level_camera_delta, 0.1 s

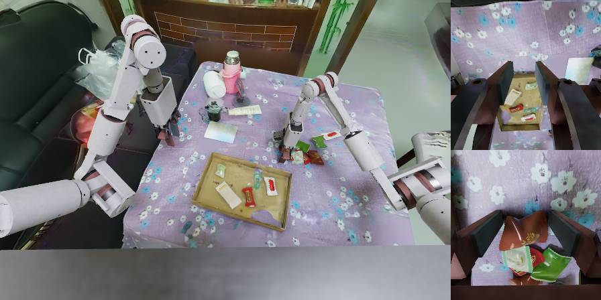R 230 707 445, -1 100 -1, 13 1 99, 61. L -149 518 379, 1 100 1, 29 -1 96, 30. Base. Head 0 57. Camera 716, 1 84 54, 100 -1 0

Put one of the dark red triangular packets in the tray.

R500499501500500500495 L500500500500500500501 E500500
